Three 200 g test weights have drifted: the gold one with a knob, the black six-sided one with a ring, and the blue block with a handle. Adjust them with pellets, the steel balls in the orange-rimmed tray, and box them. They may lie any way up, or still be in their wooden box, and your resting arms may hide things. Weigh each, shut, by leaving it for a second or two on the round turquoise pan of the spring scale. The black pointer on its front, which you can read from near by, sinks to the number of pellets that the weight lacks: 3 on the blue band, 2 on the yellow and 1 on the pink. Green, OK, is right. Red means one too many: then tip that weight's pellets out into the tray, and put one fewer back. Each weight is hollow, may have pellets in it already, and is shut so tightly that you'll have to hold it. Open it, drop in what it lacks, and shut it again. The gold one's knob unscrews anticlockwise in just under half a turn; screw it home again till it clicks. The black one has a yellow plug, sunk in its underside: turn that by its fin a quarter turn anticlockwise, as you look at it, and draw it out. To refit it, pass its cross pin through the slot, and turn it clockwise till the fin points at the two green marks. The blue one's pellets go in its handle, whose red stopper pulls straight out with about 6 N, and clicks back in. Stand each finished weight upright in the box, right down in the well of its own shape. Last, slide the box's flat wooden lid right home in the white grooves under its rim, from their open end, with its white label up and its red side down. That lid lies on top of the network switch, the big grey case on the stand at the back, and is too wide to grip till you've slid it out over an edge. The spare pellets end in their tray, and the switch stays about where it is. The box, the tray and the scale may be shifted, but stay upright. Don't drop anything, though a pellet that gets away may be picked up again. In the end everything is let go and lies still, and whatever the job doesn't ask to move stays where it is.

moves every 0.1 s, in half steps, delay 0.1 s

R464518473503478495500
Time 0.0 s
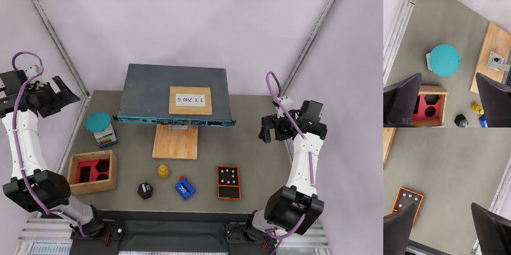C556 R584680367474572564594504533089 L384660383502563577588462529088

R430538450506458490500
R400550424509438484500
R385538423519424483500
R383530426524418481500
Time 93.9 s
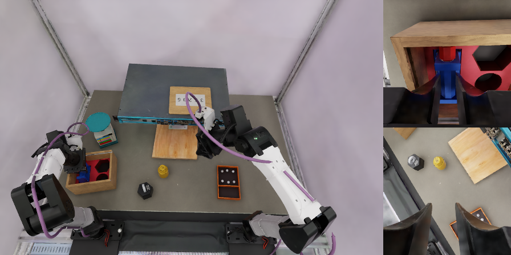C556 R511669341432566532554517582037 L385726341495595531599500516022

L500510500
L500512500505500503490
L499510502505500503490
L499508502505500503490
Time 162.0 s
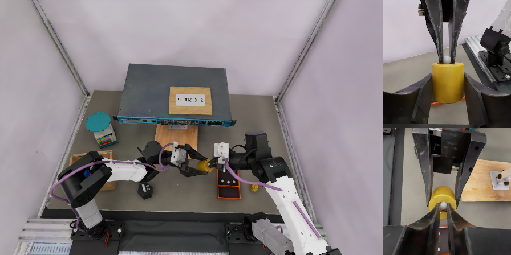C556 R519677329412544518508475597011 L521685330598488481484516403046

R500498500499498502509
R498498499500498500507
R499498502
hold
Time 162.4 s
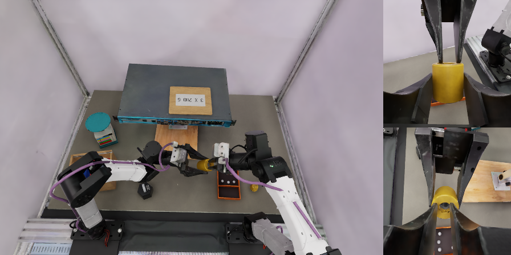C556 R519677329412544517507476597020 L521684330598488482484516403046

hold
hold
hold
hold
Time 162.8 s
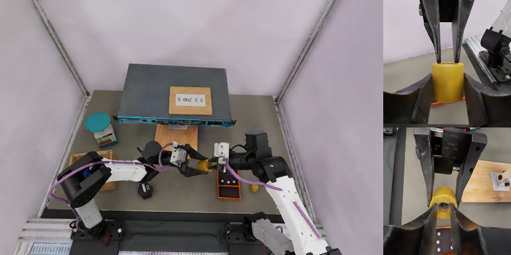C556 R519677329412544517507476597020 L521684330598488482484516403046

hold
hold
R515486494497502501500
R528472490497506501500
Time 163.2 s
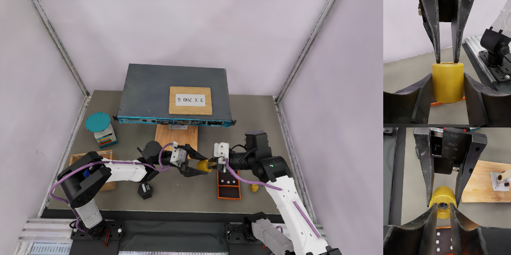C556 R519677329412544517506475597020 L521684330598488482484516403046

R549472486497516501500
R560484478493526501500
R569506470488536500500
R572516465486542501500
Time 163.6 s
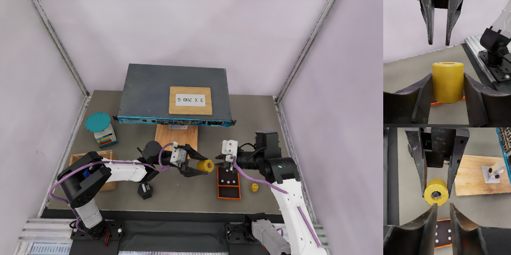C556 R526672330414543527517473595020 L521684330598488481484516403046

R574542470477552504500
R574572474468562505500
R562616491457566508500
R553642511451572510500
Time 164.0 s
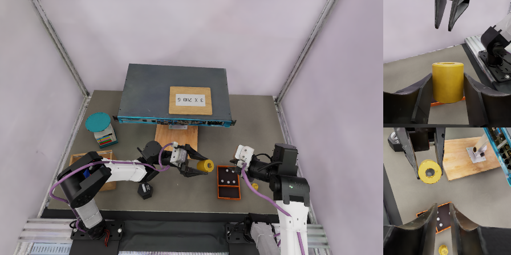C556 R538674327424543549541474587020 L521684330598488481484516403046

R548656538452576512500
R549650559456584512500
R553642570463588514500
R555634574468594512500
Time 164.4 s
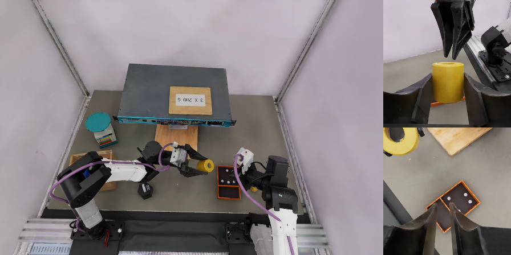C556 R543697329438553558567497574020 L521684330598488481484516403046

R546628578471598507500
R535622581471600502500
R523604591470594492500
R524586598468594484500
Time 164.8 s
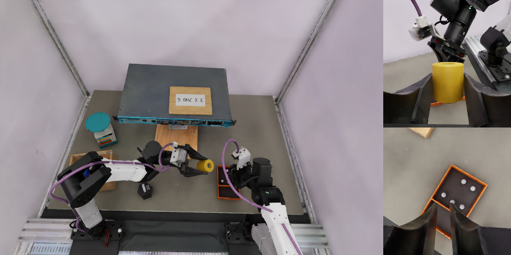C556 R546717336459565564588512545020 L521685330598488481484516403046

R525562599473584478500
R524536600480574475500
R523500586501556482500
R521484562511540488500
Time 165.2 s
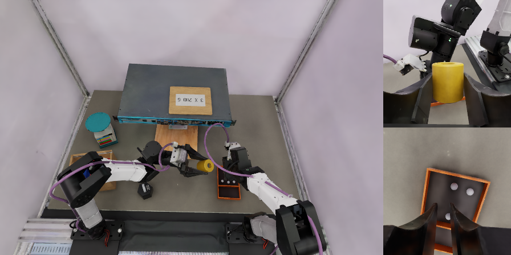C556 R546732346486584552599508514020 L521685330598488481484516403046

R521484528513526493500
R519488515510518494500
R515488515510514494500
R513488514510512494500
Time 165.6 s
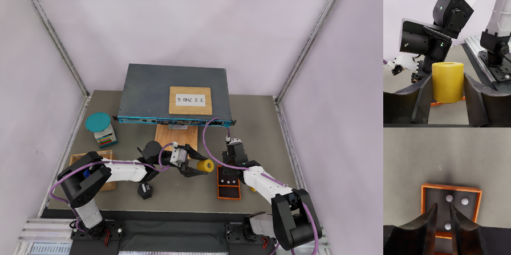C556 R547732350493584554600506504020 L521685330598488481484516403046

R511488513509510496500
R507490508506506497500
R504494505
hold
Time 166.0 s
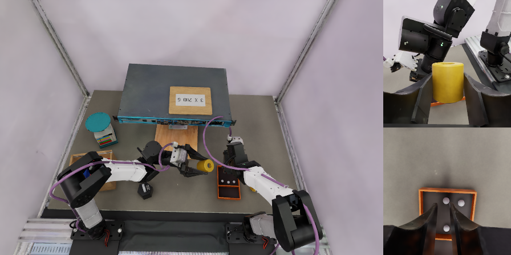C556 R548730351497582557600504500020 L521685330598488481484516403046

hold
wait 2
R500512500494498499500
R502522501489498499500
R502522501489498499500
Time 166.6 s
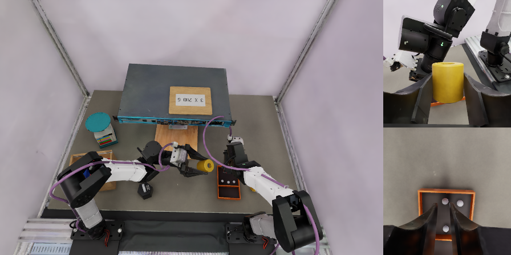C556 R549730351498582558600503499020 L521685330598488481484516403046

R502526501488498498500
R500522500489498499500
R498522503489498499500
R499524502489498499500
